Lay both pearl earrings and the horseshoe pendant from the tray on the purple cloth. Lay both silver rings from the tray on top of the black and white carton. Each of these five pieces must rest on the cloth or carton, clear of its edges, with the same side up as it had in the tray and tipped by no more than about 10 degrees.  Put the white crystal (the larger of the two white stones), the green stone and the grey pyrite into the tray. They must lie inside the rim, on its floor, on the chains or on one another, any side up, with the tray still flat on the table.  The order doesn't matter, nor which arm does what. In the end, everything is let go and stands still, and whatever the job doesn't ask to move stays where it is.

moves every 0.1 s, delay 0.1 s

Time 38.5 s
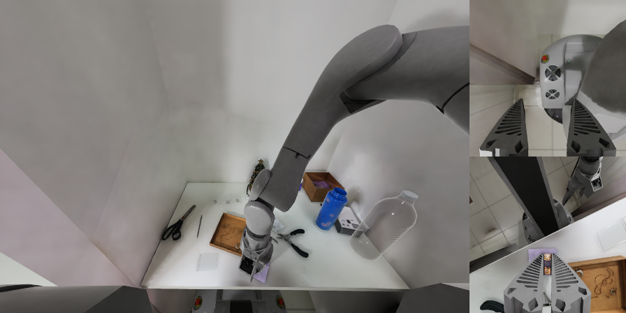C530 R516654308500600501411500545017e567503324 L449733267500598517600500501119e438588196 E500530

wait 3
R500500500500500500514
R500500500500500500514
R500500500500500500509
hold
hold
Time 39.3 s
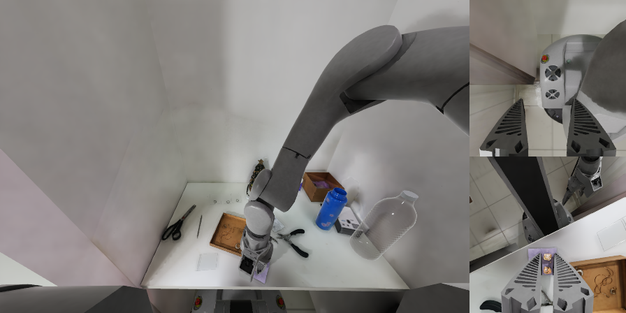C530 R516654308500600501411500545029e567503324 L449733267500598517600500501119e438588196 E500530

hold
R499491501
R499482501
R495477505500503500500
R491478509499507501500
R487486516500514501500
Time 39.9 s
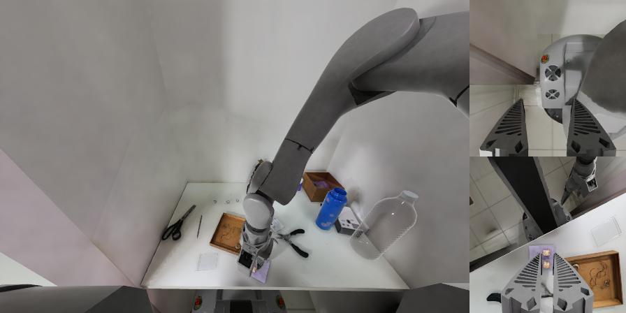C530 R516648310500600500413500549029e568500323 L449733267500598517600500501119e438588196 E500530

R484493520500520501500
R482499525500525500500
R480501527500528500500
R479501527500528500500
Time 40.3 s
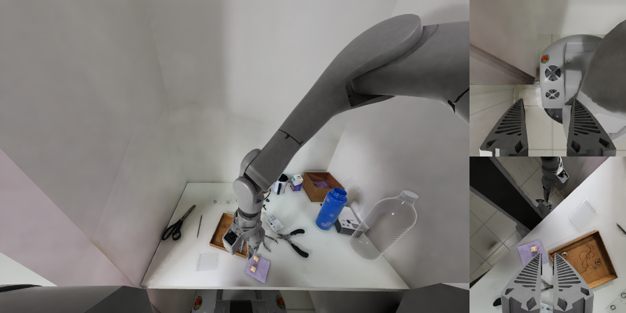C530 R507646322500600501439500579029e567506324 L449733267500598517600500501119e438588196 E500530

R480502526500528500500
R480502527500529500500
R480502526499529500500
R480502526499528501500
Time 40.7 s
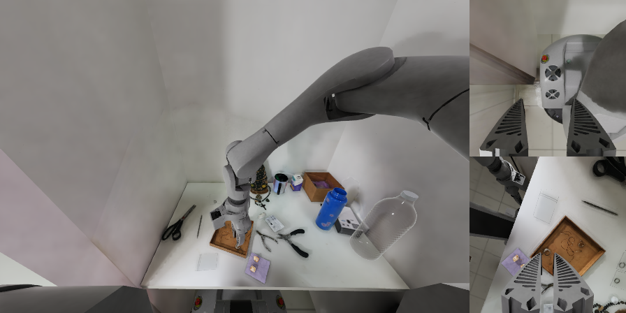C530 R500646332501600501471500596029e564514326 L449733267500598517600500501119e438588196 E500530

R479503526500528501500
R480503526500529500500
R479502525499529500500
R480502524499526500500
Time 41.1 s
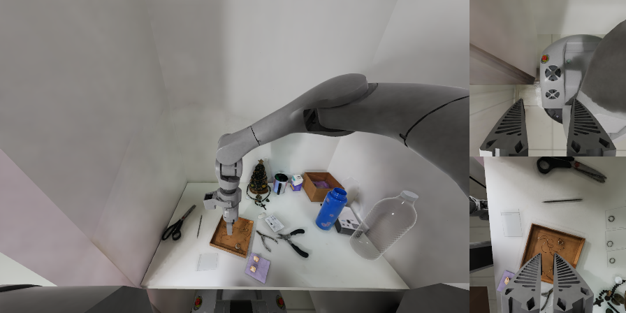C530 R493647343500600501513499599029e557523326 L449733267500598517600500501119e438588196 E500530

R481502522500524500500e474507496
R484501515500518500500e479501497
R486498516501512501500
R491497509501506501500
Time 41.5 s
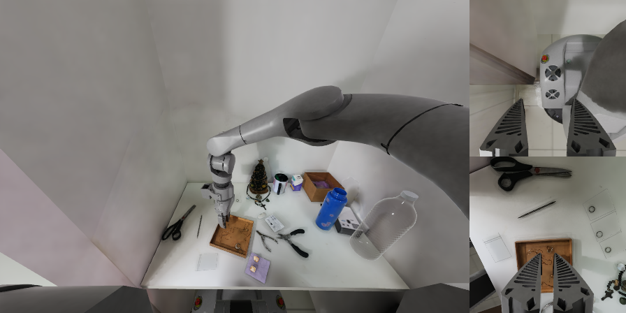C530 R487647351501600500539500592029e549527325 L449733267500598517600500501119e438588196 E500530

R497500501
R499500497
R499500498
R499500498
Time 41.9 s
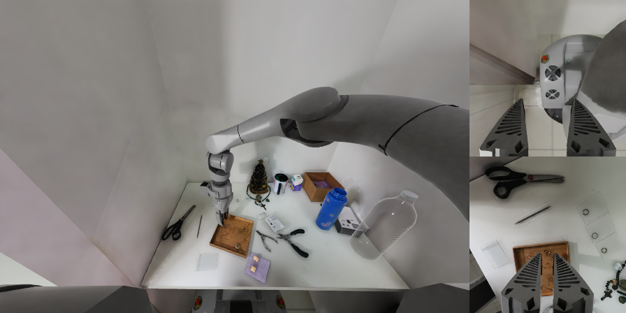C530 R486647351501600501541499591029e548528325 L449733267500598517600500501119e438588196 E500530

R499500498
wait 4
R501507499
R502514499
R500515500
R498514501
R498510502
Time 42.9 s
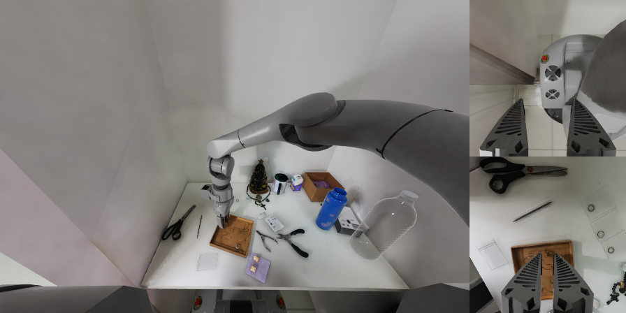C530 R487653350501600500541499591029e548530325 L449733267500598517600500501119e438588196 E500530

R498508502
R497505502
R497504502
R498502502
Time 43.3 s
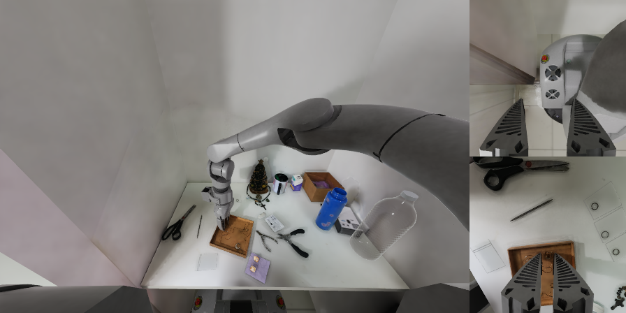C530 R487655350501600500541500591029e547532324 L449733267500598517600500501119e438588196 E500530

R498502502
R498501502
R499500503
R499500503500500501495
R499500503500500501495
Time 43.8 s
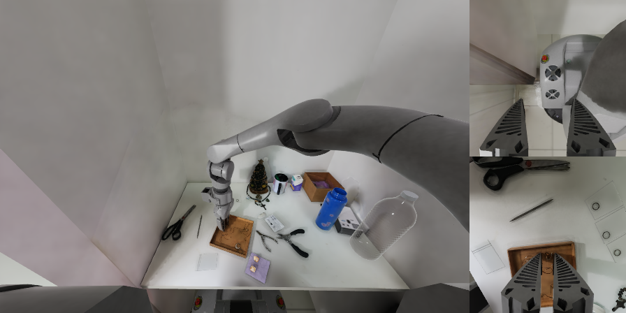C530 R487655350500600500541500591026e547532324 L449733267500598517600500501119e438588196 E500530

R499500502500500500494
R500500501500500500494
R500500500500500500494e500495500
R500500500500500500494
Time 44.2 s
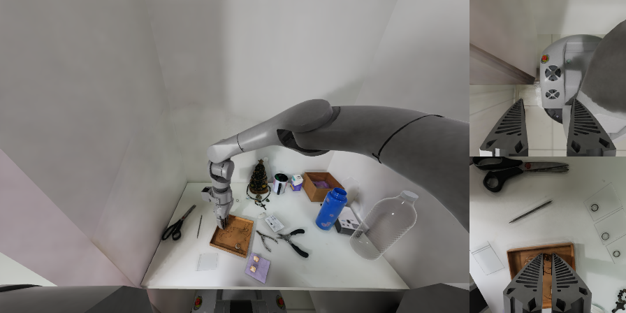C530 R487656351500600500541500591018e547532324 L449733267500598518600500501119e438588196 E500530

R500499500500500500494
R500499500500500500494
R500499500500500500495
R500499500500500500495
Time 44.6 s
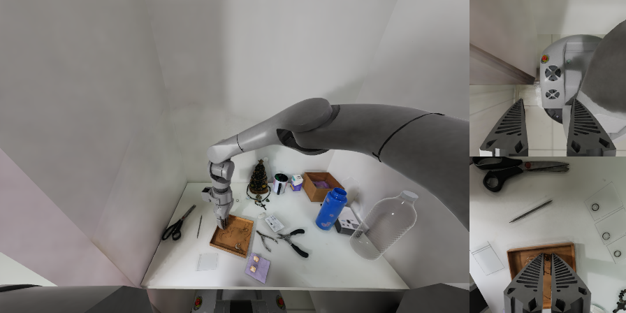C530 R486656351500600500541500591017e547532324 L449733267500598518600500501119e438588196 E500530

R500499500500500500507
hold
hold
hold
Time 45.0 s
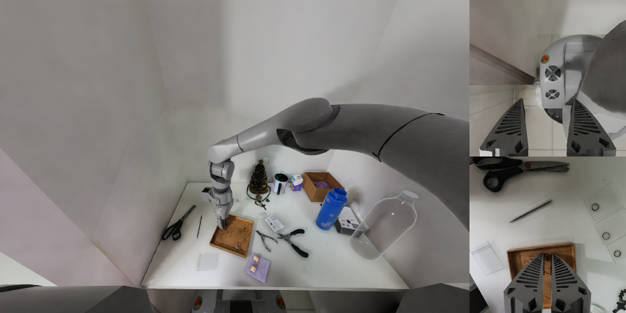C530 R486656351500600500541500591017e548531325 L449733267500598518600500501119e438588196 E500530

R501490500
R501481500
R506474495
R511472488
R523481476
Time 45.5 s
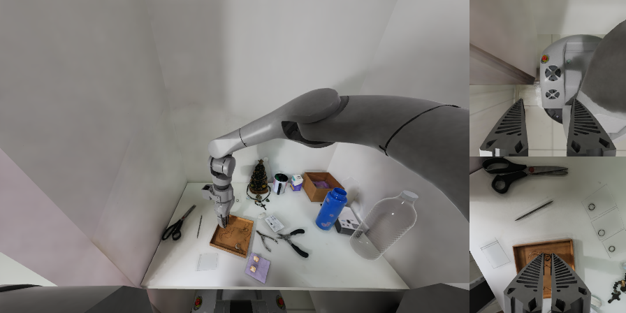C530 R490648347501600499541500591017e553525325 L449733267500598518600500501119e438588196 E500530

R530490467501501501500
R537495458500502501500
R541496456500503500500
R541496455e543480494
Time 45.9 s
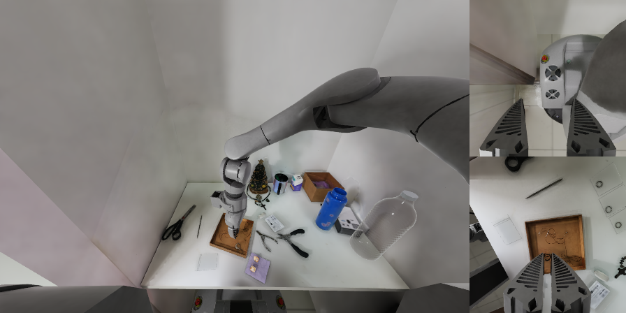C530 R507647328501600500543500590017e571517325 L449733267500598518600500501119e438588196 E500530

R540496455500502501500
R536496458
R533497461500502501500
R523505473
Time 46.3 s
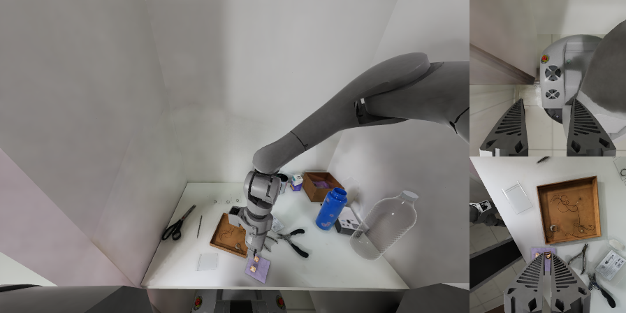C530 R521647312501600499545500589013e583514323 L449733267500598518600500501119e438588196 E500530

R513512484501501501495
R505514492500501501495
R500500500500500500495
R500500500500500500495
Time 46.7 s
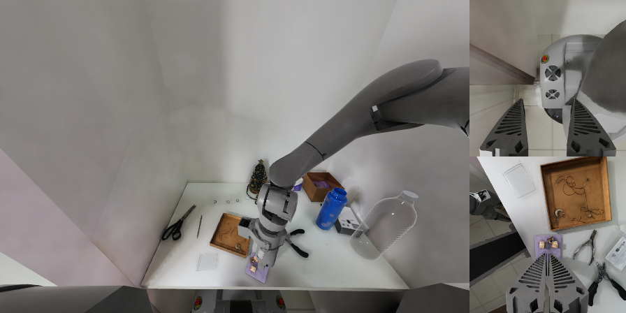C530 R525650308501600500546500589000e589516321 L449733267500598518600500501119e438588196 E500530

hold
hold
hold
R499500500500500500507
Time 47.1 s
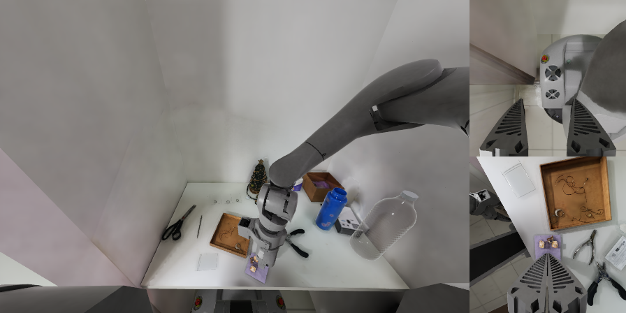C530 R525650308501600500546500589000e588516321 L449733267500598518600500501119e438588196 E500530

R499500502500497500530
R498500504500494500530
R497499509500488500517
R495498513500483500500
R496498514500483500500
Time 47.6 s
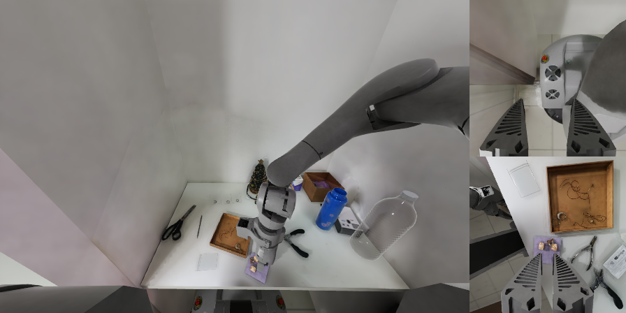C530 R523651311500600500532500595028e587516322 L449733267500598518600500501119e438588196 E500530

R496497514500484499500
R497497511500488499500
R499497509501492500500
R500498505501496500500
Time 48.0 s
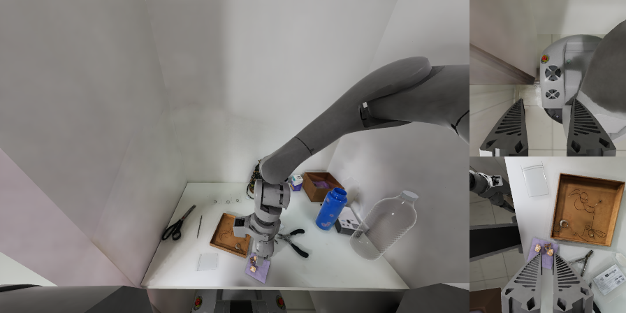C530 R522651315500600500515500599028e584515323 L449733267500598518600500501119e438588196 E500530

R500497502
R499497501
R499498501
R500498501
R500498501
R500498501
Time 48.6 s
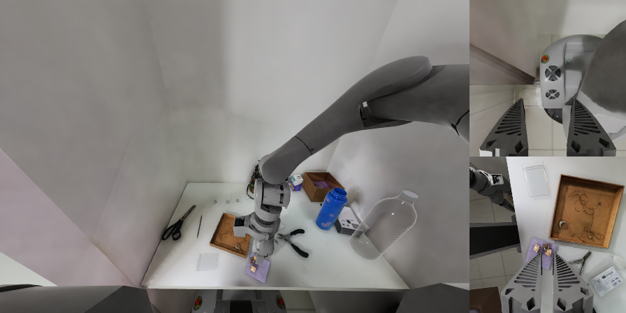C530 R522650315500600501513499599028e584515323 L449733267500598518600500501119e438588196 E500530

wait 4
R500505500
R500509501
R500511500
R501510499
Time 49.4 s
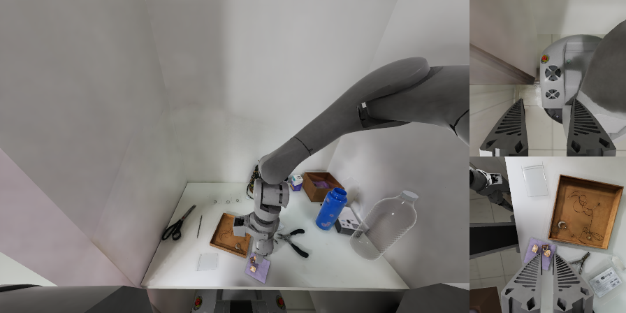C530 R522652316500600501513499599028e583516323 L449733267500598518600500501119e438588196 E500530

R500508499
R500507500
R500506500
R500505500
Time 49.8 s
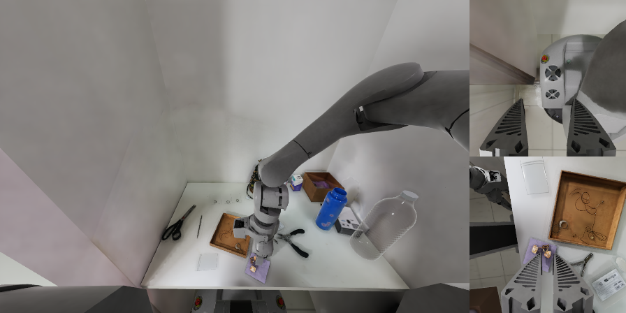C530 R522653316500600501513499599028e583517323 L449733267500598518600500501119e438588196 E500530

R500504500
R500503500
R500503500500500500495
R500503500500500500495
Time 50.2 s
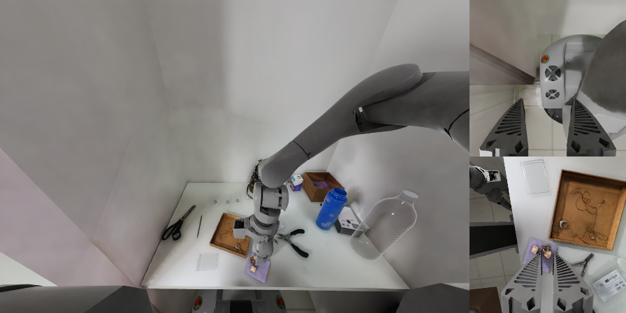C530 R522654316500600500513500599025e583518323 L449733267500598518600500501119e438588196 E500530

R500502500500500500494
R500501500499500500494
R500500501500500500494
R501500500500500500494
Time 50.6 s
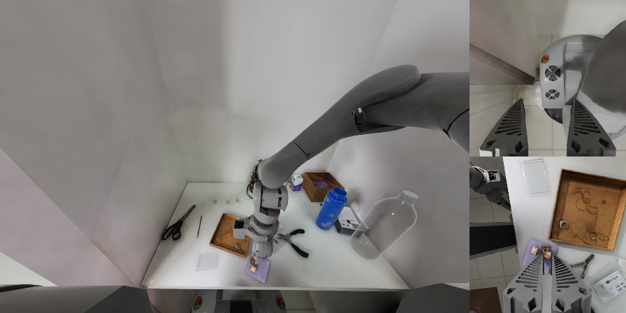C530 R522654316500600500513500599017e583518324 L449733267500598518600500501119e438588196 E500530

R501500498500500500494
R500500498499500500495
hold
hold
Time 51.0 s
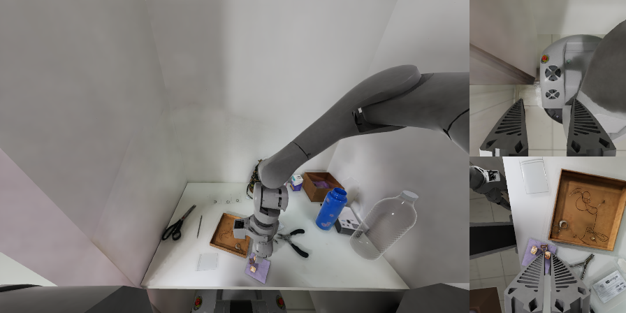C530 R522654316500600500513500599013e583518323 L449733267500598518600500501119e438588196 E500530

hold
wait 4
R506499499500500500495
R512498497500500500507
R514498494
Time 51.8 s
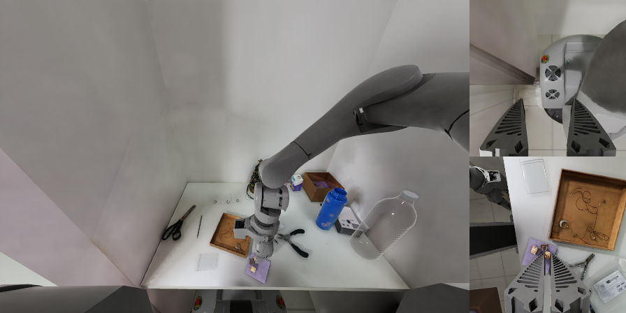C530 R523654315500600500513500599012e584518323 L449733267500598518600500501119e438588196 E500530

R512499493
R508499495
R506500496
R505500497
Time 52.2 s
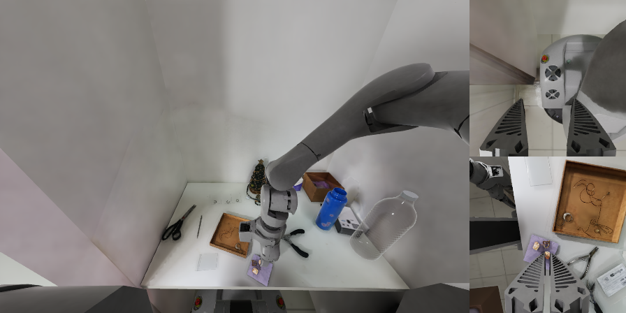C530 R527654312500600500513500599011e588517322 L449733267500598518600500501119e438588196 E500530

R505500497
R504500498
R503500500500500499507
R502499500
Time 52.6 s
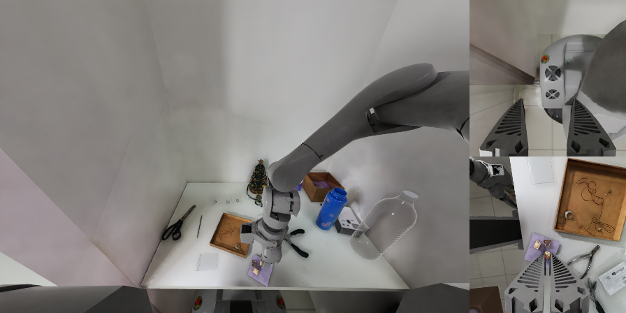C530 R527654312500600500513500599011e588517322 L449733267500598518600500501119e438588196 E500530

R502499500
R502499501
R502499501
R502499501
R502499501
R501498501500500500514
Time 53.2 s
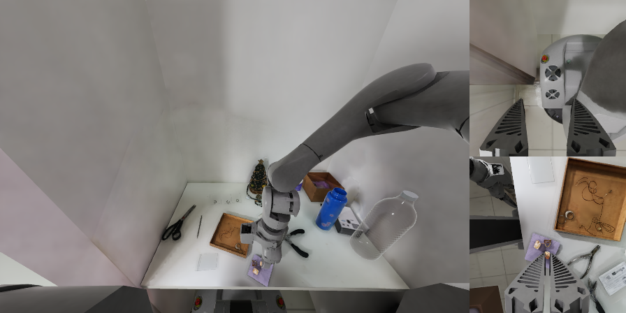C530 R527654312500600500513500599011e588517322 L449733267500598518600500501119e438588196 E500530

R501497500
R501497501501500499509
R501498500
hold
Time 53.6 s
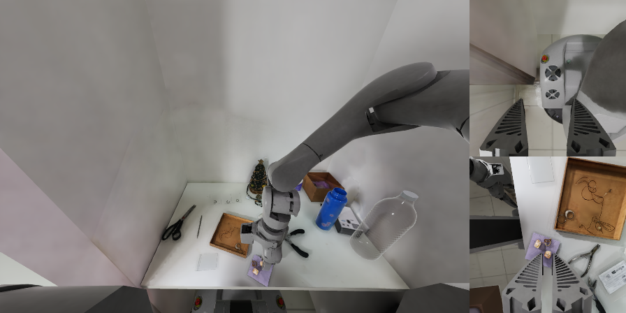C530 R528654311501600500514500599023e588517322 L449733267500598518600500501119e438588196 E500530

R499498501
R499498502
R498491502
R496484502
R483488504500496500500
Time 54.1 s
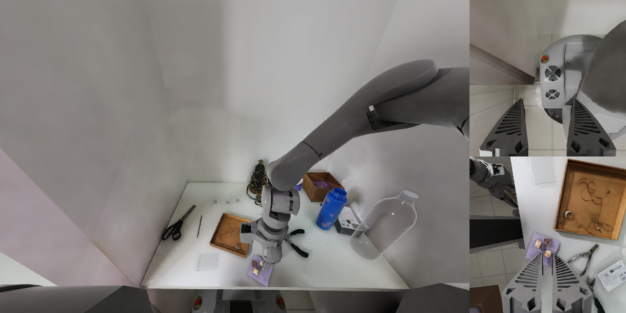C530 R526650312501600500512500599023e584515323 L449733267500598518600500501119e438588196 E500530

R472496505500492500500
R473501504500491500500
R478504502500492500500
R487503501500496500500
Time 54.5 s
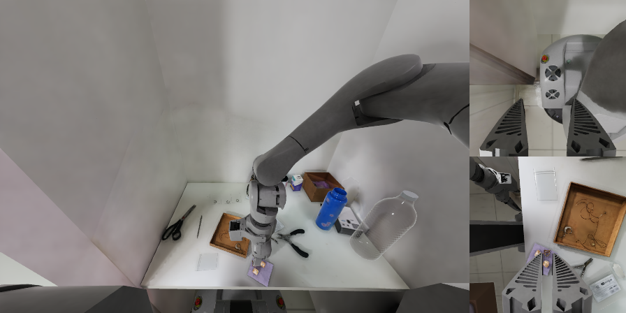C530 R517650314501600501503499600023e579515324 L449733267500598518600500501119e438588196 E500530

R495502499
hold
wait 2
R499505499
R498510499
